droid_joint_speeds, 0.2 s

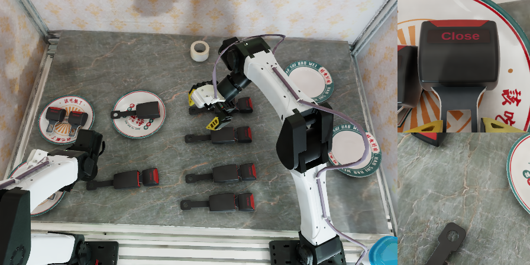R joints 23 138 127 -86 -46 -108, 367 -19 126, -36 65 -68, 82 56 11, 80. L joints -3 87 32 -33 -49 -83, 213 407 40, 10 75 -65, 98 -17 -5, 21. Camera 3 8 839, 40 -2 -92, -1 -100 2

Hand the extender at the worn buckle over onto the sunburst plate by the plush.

[0.00, 0.00, 0.01, 0.00, 0.00, 0.00, 0.15, -0.03, 0.05, -0.10, 0.14, -0.02, -0.01, 1.00]
